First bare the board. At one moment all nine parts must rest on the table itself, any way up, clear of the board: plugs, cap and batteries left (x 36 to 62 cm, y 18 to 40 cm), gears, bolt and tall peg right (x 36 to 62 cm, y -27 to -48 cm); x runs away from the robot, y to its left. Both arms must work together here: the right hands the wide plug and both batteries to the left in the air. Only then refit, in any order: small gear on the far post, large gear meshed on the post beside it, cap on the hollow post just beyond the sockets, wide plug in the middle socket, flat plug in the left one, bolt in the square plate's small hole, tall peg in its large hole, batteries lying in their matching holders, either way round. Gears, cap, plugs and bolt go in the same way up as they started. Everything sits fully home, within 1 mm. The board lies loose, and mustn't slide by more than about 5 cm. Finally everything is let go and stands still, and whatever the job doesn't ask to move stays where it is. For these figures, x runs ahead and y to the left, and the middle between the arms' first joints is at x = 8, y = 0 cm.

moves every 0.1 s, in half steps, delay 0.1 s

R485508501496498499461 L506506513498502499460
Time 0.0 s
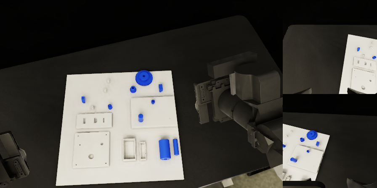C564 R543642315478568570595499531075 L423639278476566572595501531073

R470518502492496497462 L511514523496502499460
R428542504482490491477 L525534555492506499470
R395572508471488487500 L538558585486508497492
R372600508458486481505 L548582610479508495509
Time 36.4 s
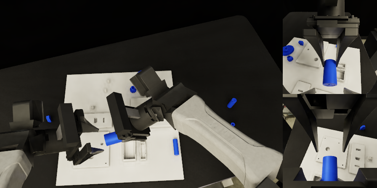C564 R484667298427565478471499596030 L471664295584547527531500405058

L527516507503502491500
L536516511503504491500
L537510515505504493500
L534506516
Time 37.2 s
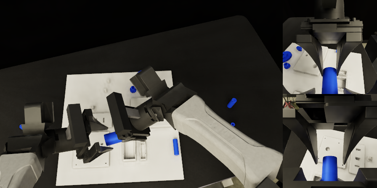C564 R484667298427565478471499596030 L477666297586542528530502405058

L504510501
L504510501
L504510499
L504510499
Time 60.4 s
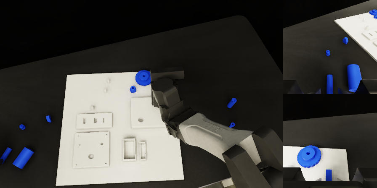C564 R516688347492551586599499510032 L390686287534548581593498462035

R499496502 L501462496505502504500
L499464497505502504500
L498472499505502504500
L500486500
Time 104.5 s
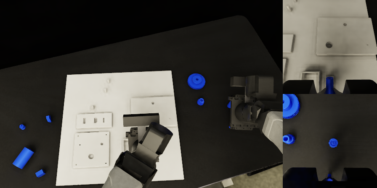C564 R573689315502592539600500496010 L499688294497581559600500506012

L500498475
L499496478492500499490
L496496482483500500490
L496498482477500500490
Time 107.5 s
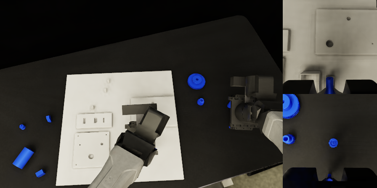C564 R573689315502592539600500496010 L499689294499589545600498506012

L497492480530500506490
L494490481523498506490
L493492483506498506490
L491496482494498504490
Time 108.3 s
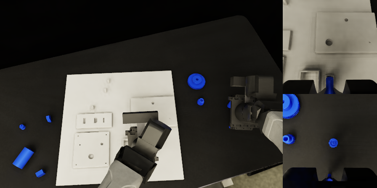C564 R573689315502592539600500496010 L499689294498587550600499506012

L496502482475500500490
L496504482477500500490
L496504482483500500490
L496502482489500500490
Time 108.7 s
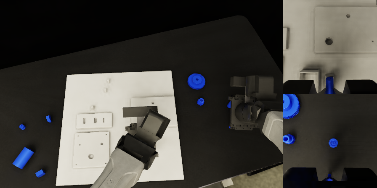C564 R573689315502592539600500496010 L499689294498591542600499506012

L498504489493500502490
L499504496493502502490
L499504496493502502490
L500504494
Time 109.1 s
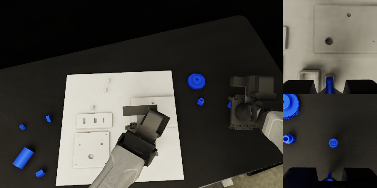C564 R573689315502592539600500496010 L499689294498592540600499506012

L500504494
L500504494
L500504494
L500504494
L500504494
L499504496
L500504494
L500504494
L500504494
L500504494
L500504494
L499498497499500502508
R498502499 L499494502500500500500
L499492502500500500514
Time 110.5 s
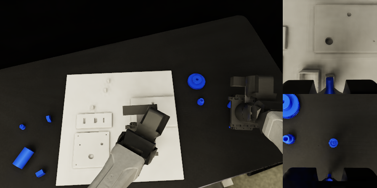C564 R573689315502592539600500496010 L499689294498592540600499506012

L499490502500500500511
R500490500 L495490502501500503507
R500476500 L489488502
R496442499 L493472502502498505500
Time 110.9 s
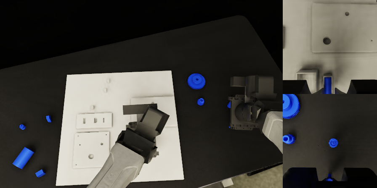C564 R573689315502592539600500496010 L500689294501592538600497506022

R494410500 L494458500
R471394498501492503491 L492428499505500504500
R448394492503486503491 L491398507510500501500
R399426473497474508491 L466398518515504499540
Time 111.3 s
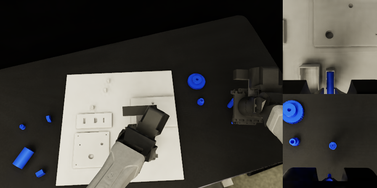C564 R571678317501592540600500498010 L499688290499595531600500506022

R359456461492466512491 L438406520519508500540
R335474456488460515491 L388420518522516499527
R329476461490460518491 L353426514523524500506
R329474469491462518491 L337432512526530499500
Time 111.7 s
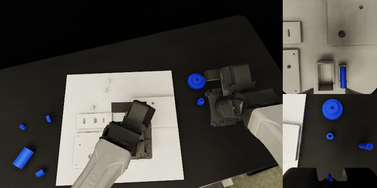C564 R547675312488593535597504523010 L484683288499596527600500502064

R327482473490464518491 L341434524530536498500
R329488469486464516491 L347438531534542499500
R329488467486462516491 L348442533535546502500
R331486468486462516491 L346444533535546504500
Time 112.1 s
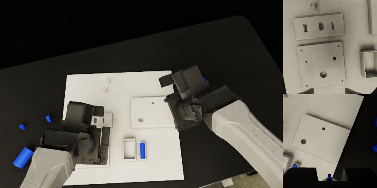C564 R519675309474593527588512546010 L457682285506597525600496491064

R330484465488462517491 L341446529534546506500
R331484463486460516491 L338446525533548508500
R331486461486460514491 L336446520530548511500
R344486462486462514491 L341446518528548512500
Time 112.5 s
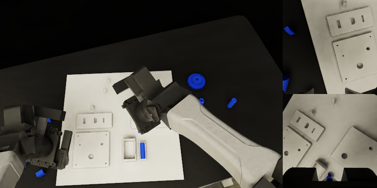C564 R491674306461591516574520564010 L431681284515595529597492476064

R357488460487462512491 L346452522525546513500
R396500463487470508491 L379482519519540513500
R426514470488474504491 L410504515516534514500
R465534473490484499491 L448512515514526515500
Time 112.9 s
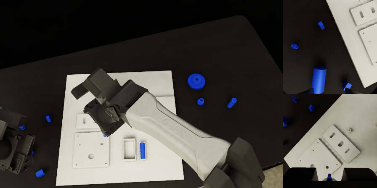C564 R471674303453588507562527574010 L411681284520593531593492464064

R487546476492490497491 L469506523516520516500
R497542484494494498491 L478492526516512516500
R496540486496494499491 L478486526516508516500
R493526491 L477482530517506517500
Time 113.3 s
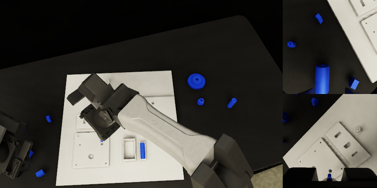C564 R469680301455589502560528575010 L409685283523593529590491457064

R489518494 L475480529517504517500
R490514492 L475480527517502517500
R493514491 L475480527516502516500
R493514489 L478478526514502515500
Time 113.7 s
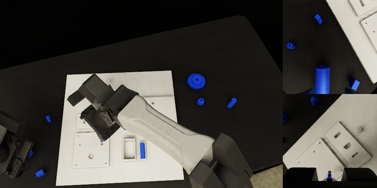C564 R469681301454589503559528575010 L409685283524593530589492455064

R493514489 L479476522512500515500
R495512490 L482478515511500512500
R497508490 L484478509507500511500
R498504493 L490480503506500508500
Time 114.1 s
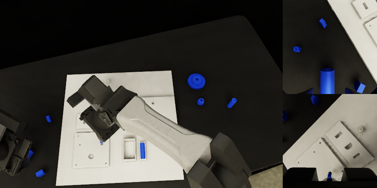C564 R468683301454589501559529576010 L407685286521592534589497455064

L494486500
L499494497
L501502496
L501504496
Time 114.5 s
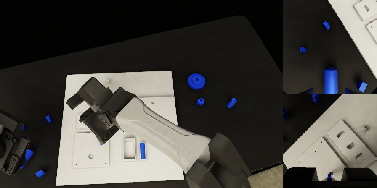C564 R468683300454589501558529576010 L406682287518592536589501455064

L503504497
L503504497
L503504497
L503504497
L503504497
L503504497
L503504497
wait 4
R500504500 L503510503
R502510501501500503491 L506520506
R504514501503502503491 L507530509
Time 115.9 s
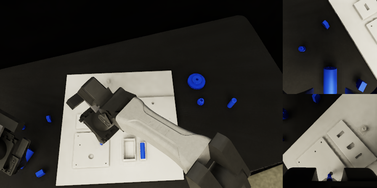C564 R468684300454589501558529576010 L406683286518592536589500455064

R506514502502502505491 L507536515
R506504502 L505536517
R506504502 L500536517
R504504499 L500536513
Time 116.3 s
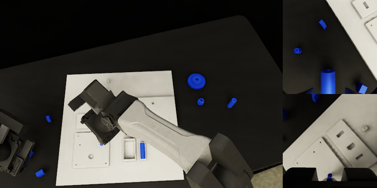C564 R468685300452588502557529577010 L408686286518592536588501453064

R504504499 L500538511
R504504499 L501534509494496498500
R504504499 L502530507494496498500
R504504499 L502526507494496498500
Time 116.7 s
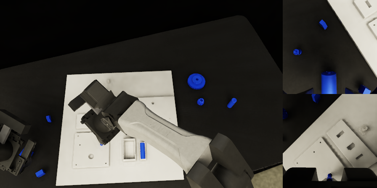C564 R468685300452588502557529577010 L408688287518592536588502453064

R504504499 L499520508
R503502499 L499520508
R503502497 L499520508
R503502497 L499514508
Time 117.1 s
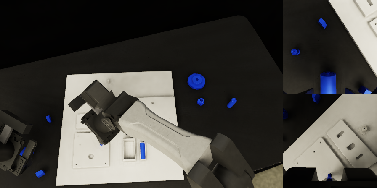C564 R468685300452588502557529577010 L408690287518592534589500454064

R503502497 L497504508
R503504497 L497494509
R503502497 L495492509
R503502497 L495492507
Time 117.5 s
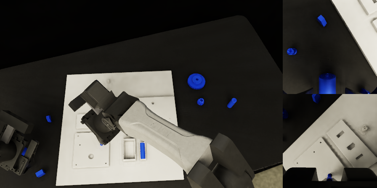C564 R468685300452588502557529577010 L408691287518592534589499455064

R503502497 L495494507
R503502497 L499496504
R503502499
R503502499
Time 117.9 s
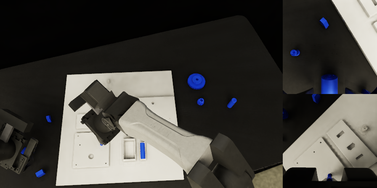C564 R468685300452588502557529577010 L408691288518592535589500455064

R503502499
R503502503 L500500500500500500472
R502502505 L500500500500500500472
R505502510 L500500500500500500468
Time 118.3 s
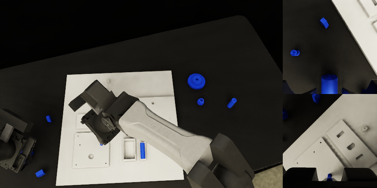C564 R468685300452587502557529577010 L408691288517592535589500455032

R508502513 L500500500500500500487
R509504516 L500500500500500500488
R511504517 L501500498500500500490
R510504514 L500500500500500500490
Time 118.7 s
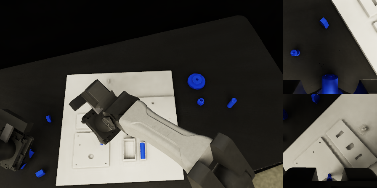C564 R468685300452587502557530576010 L408691288517592535589500455030

R508502513 L500500500500500500490
R506504508506498494491
R502506505512498489491
R501508503521500484491
R501510503526500480491
R500508500526500480491
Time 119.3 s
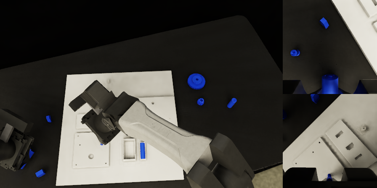C564 R468686300454589505558525577010 L408691288517592535589500455030

R501508498526500481491
R501508498517500487491
R502506501512500489491
R502506501508500494491
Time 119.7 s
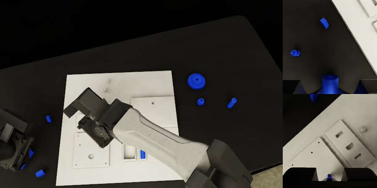C564 R468686300459590512559516579010 L408691288517592535589500455030

R502506501506500494491
R502506501506500496491
R502504501506500496491
R502504501504500495491
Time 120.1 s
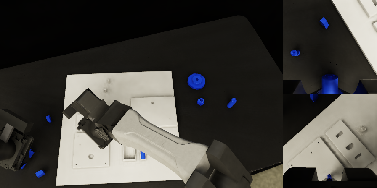C564 R468686300460590514559514579010 L408691288517592535589500455030

R502504501
R502504501
hold
hold
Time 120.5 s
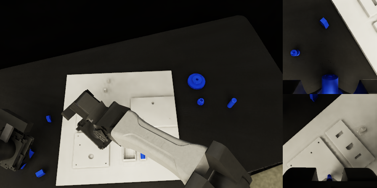C564 R468686300461591515559513580010 L408691288517592535589500455030

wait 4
R500502500503500499491
hold
R500502500506500496491
R498502499508500494491
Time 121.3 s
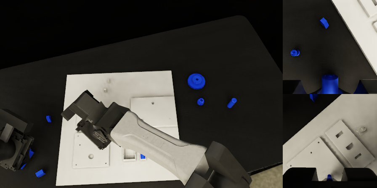C564 R468687299461591516559511580010 L408691288517592535589500455030

R500502500511500493491
R500502500511500493491
R498502499511500493491
R498502499511500493491
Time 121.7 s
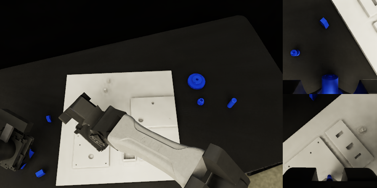C564 R468687299465591521560505580010 L408691288517592535589500455030

R500506500508500494491
R500510500506500496491
R500510500
R500510500
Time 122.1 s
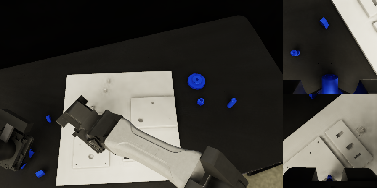C564 R467687299467591524560500580010 L408691288517592535589500455030

R500510500
R500510500
R500510500
R500508500
R500508500
R500508500
R500508500
R500508500
R500508500
R500508500
R500508500
R498500499500500500507
R496492499
R496492499500502500527
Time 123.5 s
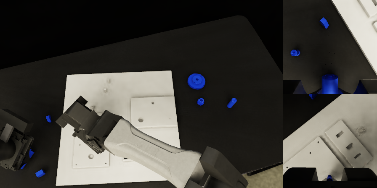C564 R467687299467591525560500580010 L408691288517592535589500455030

R496490499500500500527
R494486498499500502516
R494472498
R496456501
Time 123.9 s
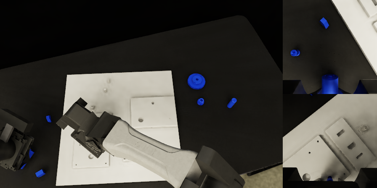C564 R468689299469592524559499580037 L408691288517592535589500455030

R496442499
R499412497 L500490500
R499380497 L500478500
R490368503505502510500 L501446498
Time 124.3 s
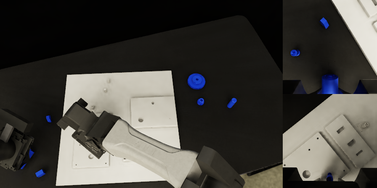C564 R469687298472593522559499580037 L407690288517592535589501455030

R490372505506502513500 L501416496
R518396509505508510500 L520398490499498497490
R544410513503514510500 L540392484499494497490
R586414528505526510500 L584414479499486496490
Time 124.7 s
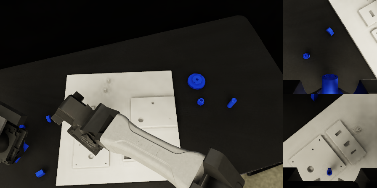C564 R469680298473594522560498580037 L407680291515591538590503456030

R621414543506536513500 L619436481502480494490
R646416560507546515500 L650462485503472492490
R645418570512550519500 L662486487505466491490
R637426570514550520500 L656496496507460492490
